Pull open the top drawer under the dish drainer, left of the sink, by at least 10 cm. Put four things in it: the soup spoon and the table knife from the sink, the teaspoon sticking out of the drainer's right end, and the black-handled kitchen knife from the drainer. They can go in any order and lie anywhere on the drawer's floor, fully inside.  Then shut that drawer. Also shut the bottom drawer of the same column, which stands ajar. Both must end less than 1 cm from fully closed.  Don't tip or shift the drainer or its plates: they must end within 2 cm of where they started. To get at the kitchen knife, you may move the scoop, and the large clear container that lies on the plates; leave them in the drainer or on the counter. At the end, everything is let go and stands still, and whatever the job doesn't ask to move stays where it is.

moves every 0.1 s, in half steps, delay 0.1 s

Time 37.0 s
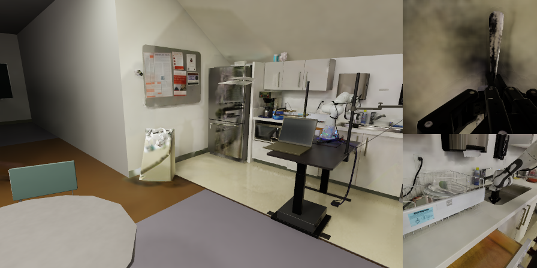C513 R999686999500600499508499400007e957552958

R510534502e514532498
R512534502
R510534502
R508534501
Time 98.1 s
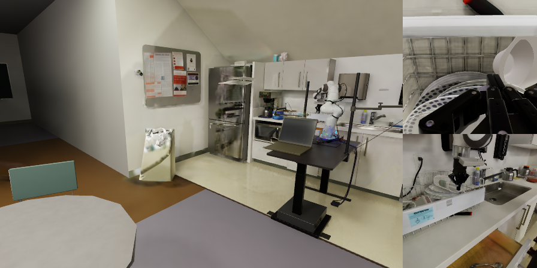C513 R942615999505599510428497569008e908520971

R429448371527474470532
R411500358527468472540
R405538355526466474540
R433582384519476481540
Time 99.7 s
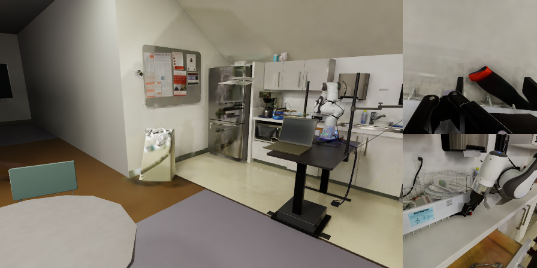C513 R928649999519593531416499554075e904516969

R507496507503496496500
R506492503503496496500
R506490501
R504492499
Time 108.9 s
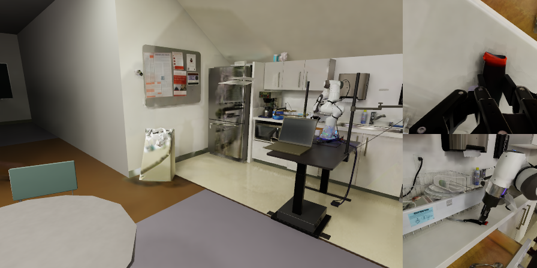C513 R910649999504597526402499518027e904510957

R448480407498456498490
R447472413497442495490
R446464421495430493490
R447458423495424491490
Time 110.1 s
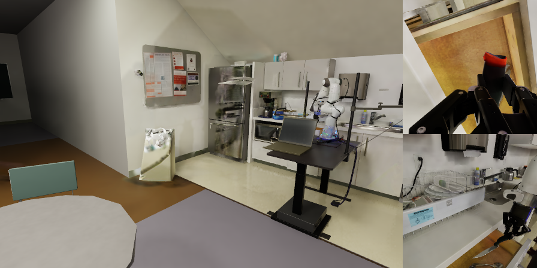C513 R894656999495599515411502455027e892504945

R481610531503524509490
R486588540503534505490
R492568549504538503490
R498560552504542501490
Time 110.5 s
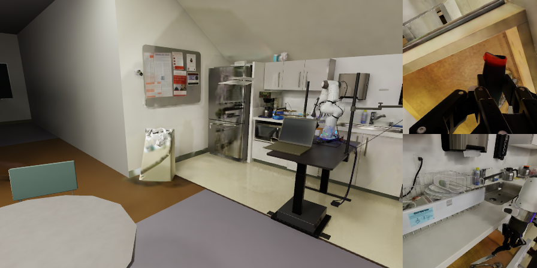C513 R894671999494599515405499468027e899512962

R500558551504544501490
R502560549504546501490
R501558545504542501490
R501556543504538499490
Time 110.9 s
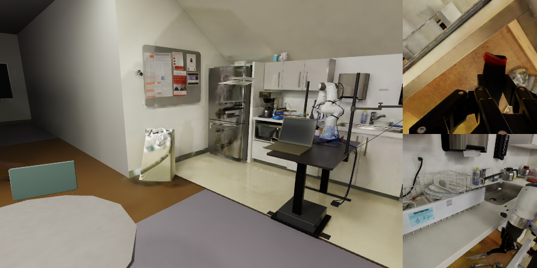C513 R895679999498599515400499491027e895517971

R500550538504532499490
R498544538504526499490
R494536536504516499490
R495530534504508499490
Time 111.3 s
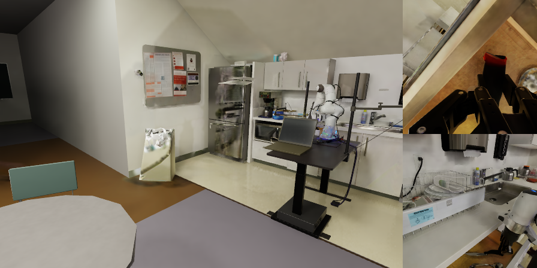C513 R896685999501599515400499508027e893522977

R495522530
R494516527
R494512527
R492510525
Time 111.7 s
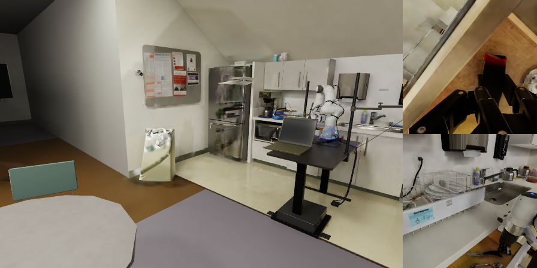C513 R896687999501599515401500511027e892525980

R492510525
R492510525
R493510521
R494508515
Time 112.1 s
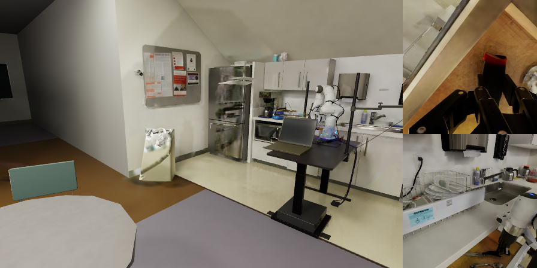C513 R896687999502599516401500511027e892525980

R497504508
hold
hold
R501498496
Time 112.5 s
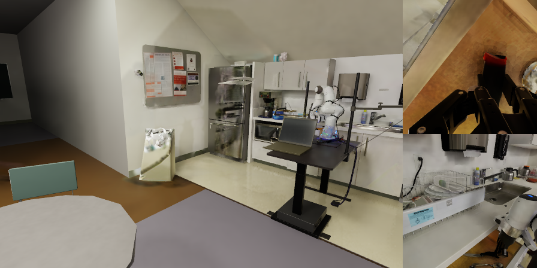C513 R895688999502599517401500511027e891527982

R501498496
R501498496
R501498496
R501498496
R501498496
R501498496
R501498496
R501498496
R501498496
R501498496
R501498496
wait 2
R501496496500500502514
R500496498500500502514
R500496498500500502514
R498494502500498502506
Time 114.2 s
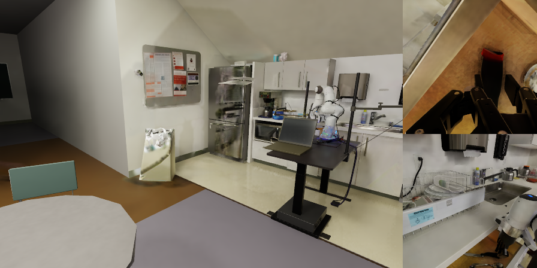C513 R895688999502599517401500511038e892527982

R495494503
R493496503
R496498501
hold
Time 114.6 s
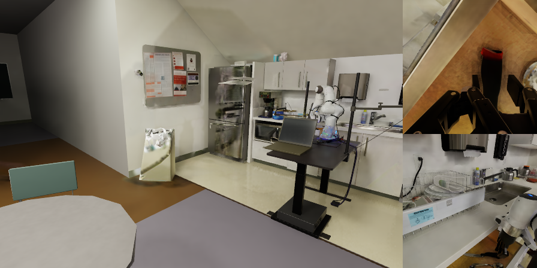C513 R895688999501599517401499511041e892526981

hold
R495482495496496501500
R489464492491496505500
R481436489484494510500
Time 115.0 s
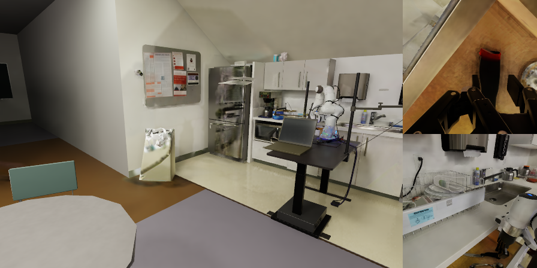C513 R894687999500599515401498511041e892525980

R476412486482494513500
R472396485479492515500
R470388485479492515500
R457380491486498502500
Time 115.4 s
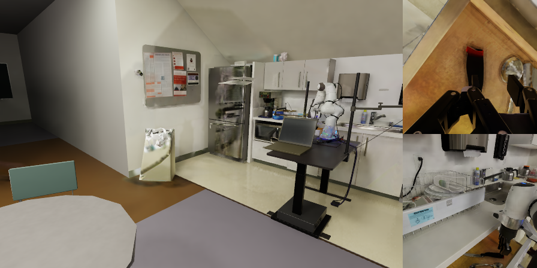C513 R890677999493600504401492508041e892516970

R445376499494504489500
R426374509500512476500
R407372510503516470500
R382392506511520467490
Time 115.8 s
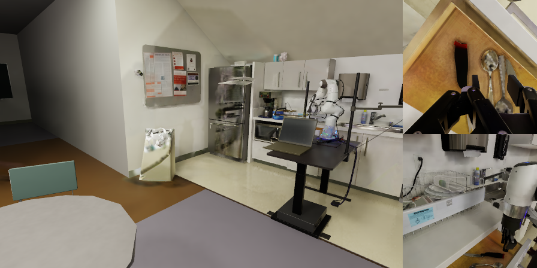C513 R883659999498600499400498508041e889507954

R366414503519522467490
R351458497527520468478
R339494491531518470485
R340536489537518473472
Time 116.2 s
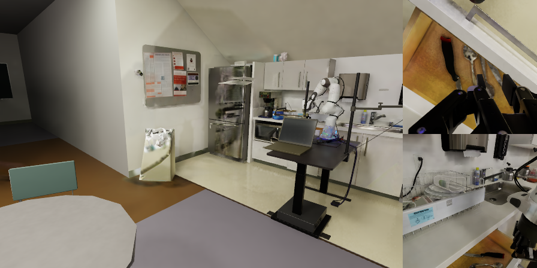C513 R864646999517598508402516515024e884503942

R343562491539518474482
R374600502542512480485
R399630510543508485491
R432652518540504490500
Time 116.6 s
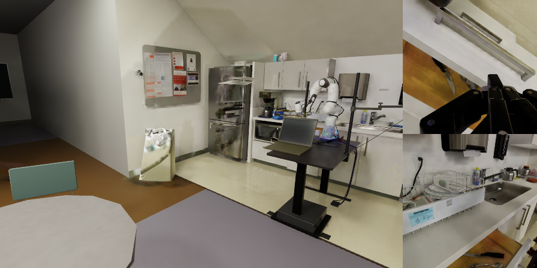C513 R846651999532591528406526524001e876506947

R456662521538502492500
R468650523527502496500
R471636520516502499500
R471622518508502501500
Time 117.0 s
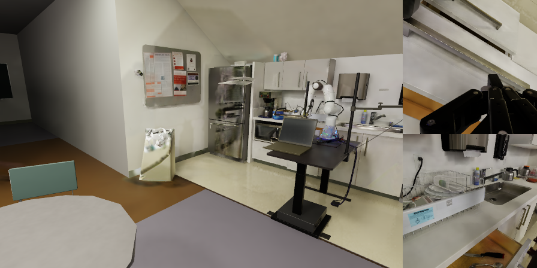C513 R843670999537582543408526528000e865515961

R473614516
R486594524
R499578532
R512556540
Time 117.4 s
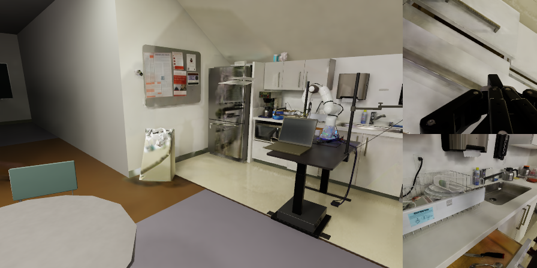C513 R843682999537581545408526529000e859524969

R517542543
R528532551
R543526563
R562522585
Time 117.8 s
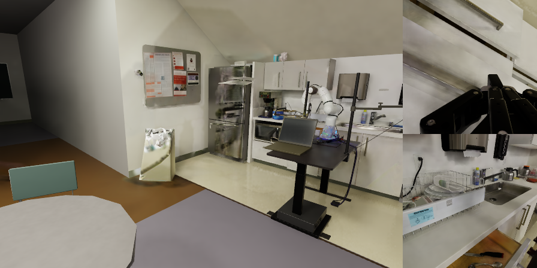C513 R847686999537581546408526529000e859527973

R577518599
R586516609
R590516611
R588516609
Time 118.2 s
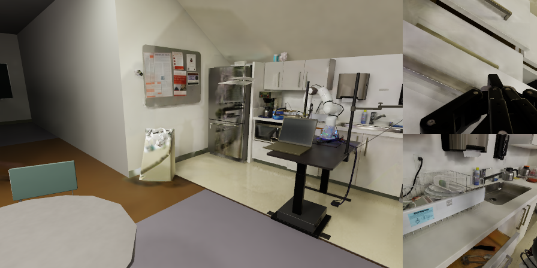C513 R857686999536581545408524530000e863529977

R585516605
R569516590
R553516575
R537516563
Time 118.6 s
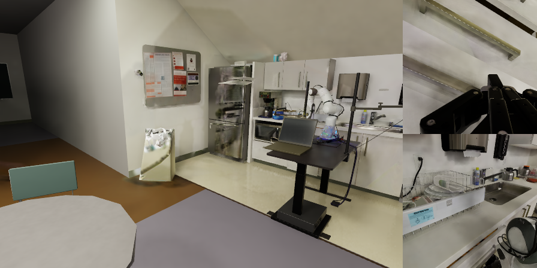C513 R871686999537581545408525532000e869532982

R526518553
R519518548
R517518547
R512518542
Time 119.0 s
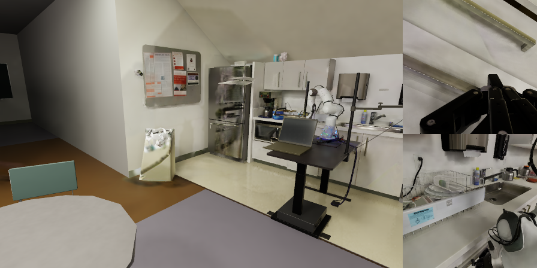C513 R877685999538581545409525532000e872533984

R508518538
R503518531
R501516531
R502514529
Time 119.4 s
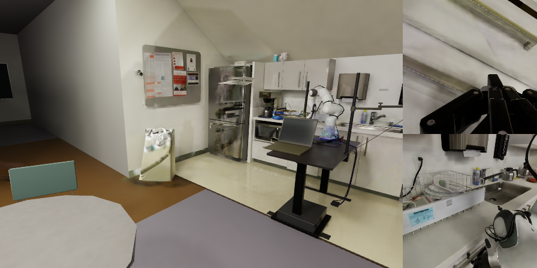C513 R878686999537581545408525532000e873534985

R502514529
R502514529
R502514529
R502512529
R500510526
R501506522
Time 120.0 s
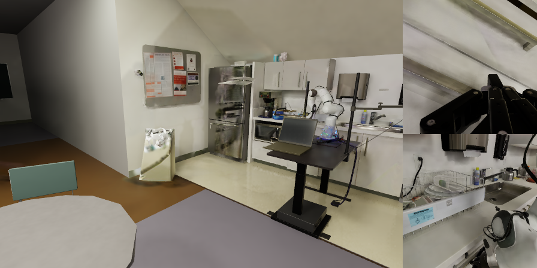C513 R879687999536582544408525530000e873535986

R499502518
R499500516
R500498514
R500498514
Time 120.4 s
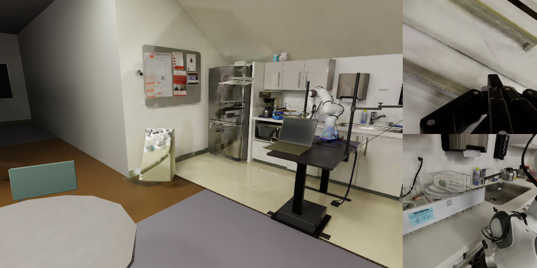C513 R879688999536582544408525530000e873536987

R488500500
R474504486
R455518465
R436532445500496498500
R436570441492484501500
R449606441481474503500
R469632453473470506500
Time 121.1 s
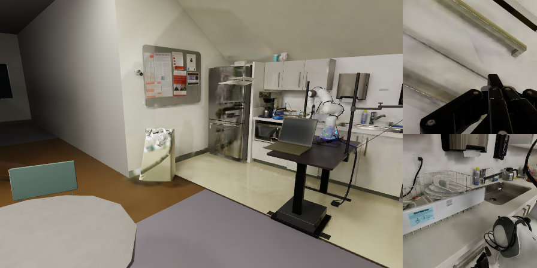C513 R873691999534582546406526523000e871538988

R477648468470468509500
R479654478476476510500
R476658484486486510500
R466660483492492511500
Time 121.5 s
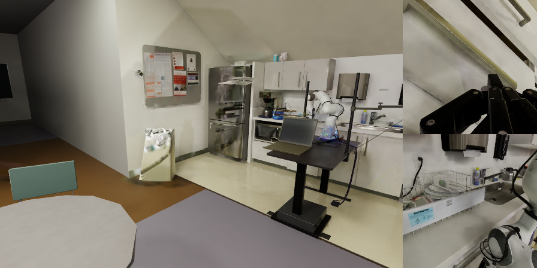C513 R874708999528587541404528507000e872550994

R459660479496496514500
R463650480498500512500
R470642483500502510500
R478630484500504510500
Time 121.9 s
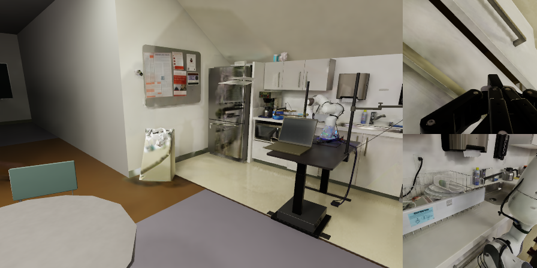C513 R873728999524588540403526501000e875567999

R482620485501506508500
R488614484501506508500
R490610484499506508500
R491610482499504508500
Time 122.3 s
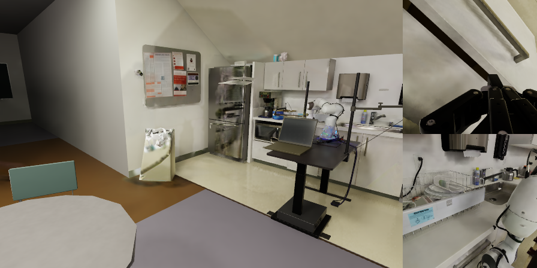C513 R875743999524588541403525501000e878581999

R493610483499504508500
R493606483501504508500
R495604483501504508500
R498582489505508505500
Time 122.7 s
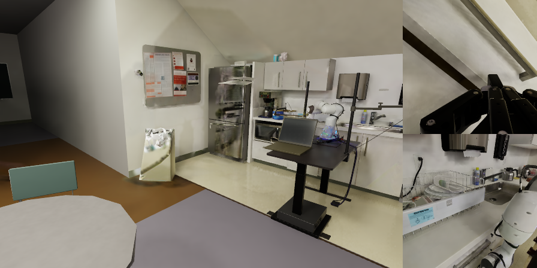C513 R878756999523588541403525501000e881594999

R501560496510512504500
R502538502514516502500
R508522511518518499500
R520514517521518497500
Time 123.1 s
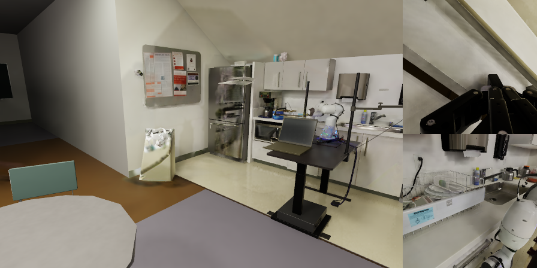C513 R880763999525587543403525505000e883602999

R527512519521518497500
R531510519521518497500
R534510517521520497500
R534510514521520497500
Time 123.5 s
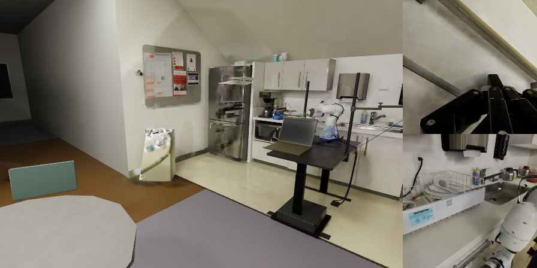C513 R884763999530582550405527514000e883604999

R533512511521518497500
R525514506516516499500
R522512503514514498500
R522510503511510498500
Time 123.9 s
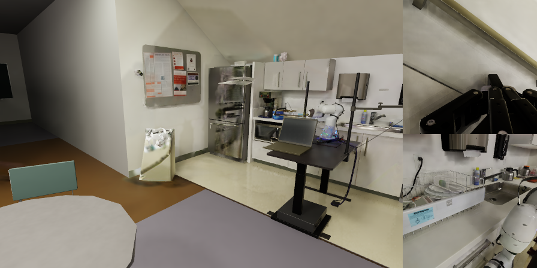C513 R887764999534577553406527521000e883605999

R522508503509508497500
R521508505508508499500
R521508505508508499500
R521508505508508499500
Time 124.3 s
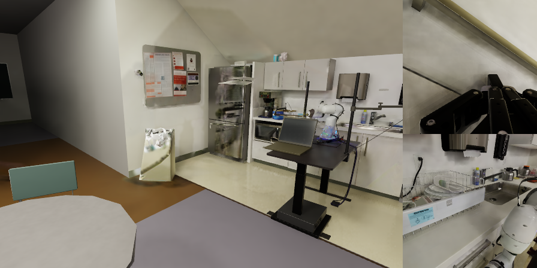C513 R887764999535577554406527522000e883606999

R521508505509508497500
R521508505509508497500
R521508505509506497500
R509508497502502500500
R496508489495498503500
